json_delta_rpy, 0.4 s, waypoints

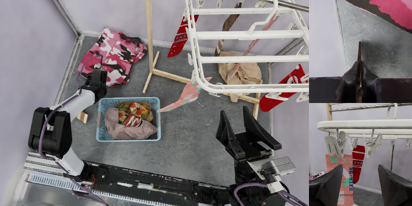R 279 -196 430, 79 32 53, 37 -93 1, 58. L 393 424 40, 34 71 -62, -6 -64 -76, 2. Camera 149 0 858, 28 5 -96, 17 -99 0

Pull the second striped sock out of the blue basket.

{"right": {"position": {"x": 0.0, "y": -0.1, "z": 0.3}, "rotation": {"roll": 0.0, "pitch": -0.1, "yaw": 0.0}, "grip": 0.68}, "left": {"position": {"x": -7.6, "y": 4.0, "z": -3.6}, "rotation": {"roll": 1.6, "pitch": 1.7, "yaw": 1.5}, "grip": 0.30}}
